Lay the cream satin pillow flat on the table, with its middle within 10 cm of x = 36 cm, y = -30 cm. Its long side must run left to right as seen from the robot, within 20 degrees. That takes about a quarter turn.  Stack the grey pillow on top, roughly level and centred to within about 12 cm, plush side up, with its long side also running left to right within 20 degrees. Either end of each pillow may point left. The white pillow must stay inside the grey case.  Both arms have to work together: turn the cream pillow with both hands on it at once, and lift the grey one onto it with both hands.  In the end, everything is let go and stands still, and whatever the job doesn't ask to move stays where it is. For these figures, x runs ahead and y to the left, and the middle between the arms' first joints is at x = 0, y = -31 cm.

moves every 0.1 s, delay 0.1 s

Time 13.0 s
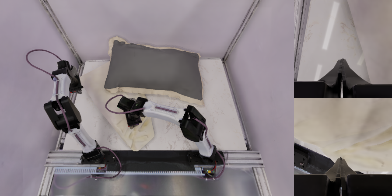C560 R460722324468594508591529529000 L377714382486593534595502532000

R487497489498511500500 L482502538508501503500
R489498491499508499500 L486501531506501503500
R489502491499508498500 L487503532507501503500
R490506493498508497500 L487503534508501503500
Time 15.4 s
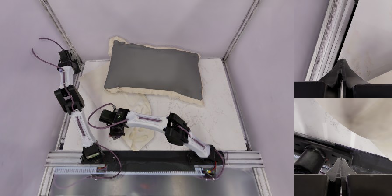C560 R437724310466594503594534504000 L357723432474573563594505533000

R502503499501503498500 L499499510503500500500
R502503501501503498500 L501500507
R503503502501503498500 L502499504
R503503503501503498500 L502498503
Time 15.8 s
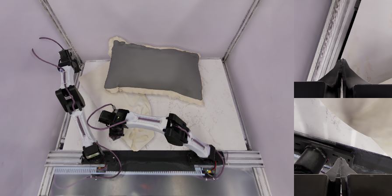C560 R437725310466594503594534504000 L356724434474572564594505533000

R503502503501503498500 L502498503
R503502503501502498500 L502498503
R503502502501502498500 L502498503
R502501501 L502498503
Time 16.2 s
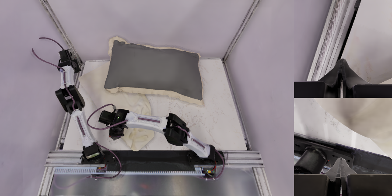C560 R438725310467594504594533502000 L356724434474572564594505533000

L502498503
L502498502
L502499502
L502499502
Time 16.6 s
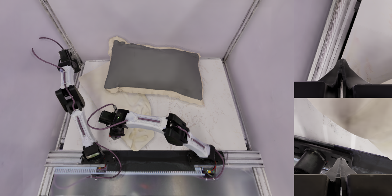C560 R438725310468595505595532501000 L356723434474571565594505533000

L502499501
L502499501
hold
hold
